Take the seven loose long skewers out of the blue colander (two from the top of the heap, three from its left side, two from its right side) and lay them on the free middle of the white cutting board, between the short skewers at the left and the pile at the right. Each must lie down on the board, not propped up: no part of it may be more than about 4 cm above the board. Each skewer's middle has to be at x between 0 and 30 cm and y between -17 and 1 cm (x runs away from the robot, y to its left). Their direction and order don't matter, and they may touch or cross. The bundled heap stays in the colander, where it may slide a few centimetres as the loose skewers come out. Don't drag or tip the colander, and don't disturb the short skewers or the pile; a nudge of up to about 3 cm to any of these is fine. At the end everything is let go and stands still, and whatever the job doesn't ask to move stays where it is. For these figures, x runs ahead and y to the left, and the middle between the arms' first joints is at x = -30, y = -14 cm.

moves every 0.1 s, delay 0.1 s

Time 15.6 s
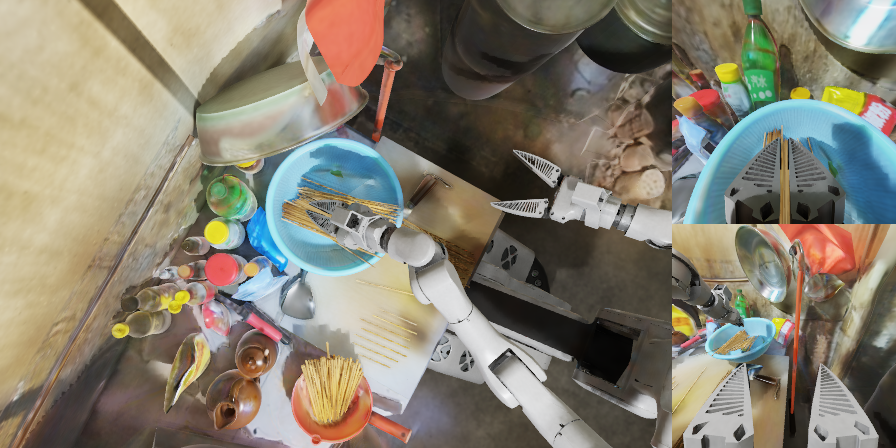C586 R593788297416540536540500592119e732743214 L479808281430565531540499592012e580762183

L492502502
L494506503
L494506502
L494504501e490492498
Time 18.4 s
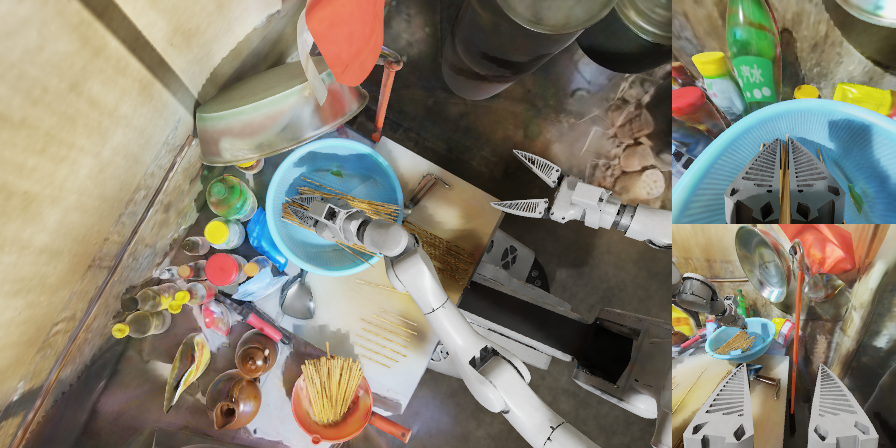C586 R593788297416540536540500592119e732743214 L468818285430565530539500592012e568748185

L500500501500500500487
L501499502
L501499502
hold
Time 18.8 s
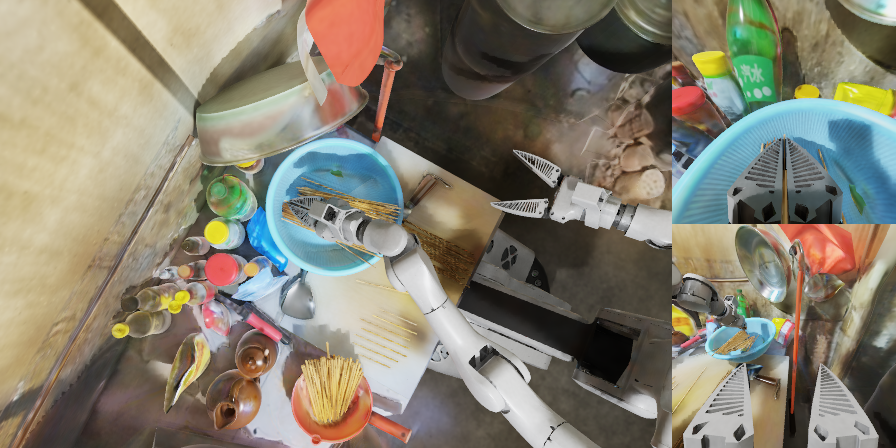C586 R593788297416540536540500592119e732743214 L468818285430565530539500592003e568748185

L502491499
L503482496
L503480493e497503492
L503482493e496501492
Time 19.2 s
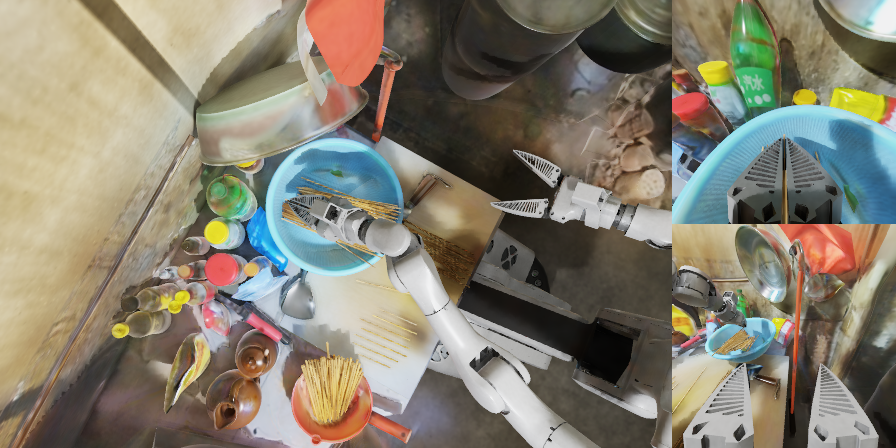C586 R593788297416540536540500592119e732743214 L469813285430564530540500592003e568749184

L499489494
L499497497
L500501498
hold
